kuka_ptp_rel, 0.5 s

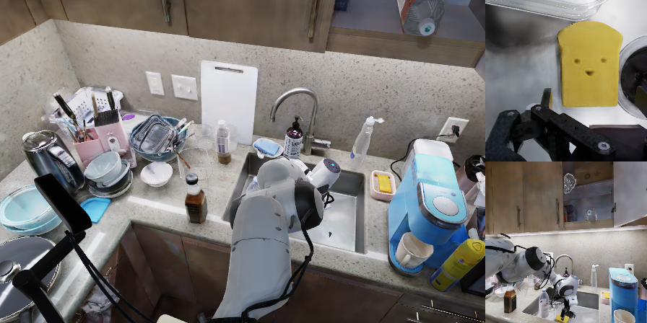R joints 17 80 -26 -64 60 131 63, 710 33 -107, 2 25 -97, 100 -8 0, 87. Camera -107 -10 977, 67 23 -70, 33 -95 0

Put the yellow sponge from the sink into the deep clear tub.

PTP_REL {A1 -0.30, A2 2.10, A3 0.19, A4 2.47, A5 -0.04, A6 0.16, A7 0.81}
GRIP(87.6)
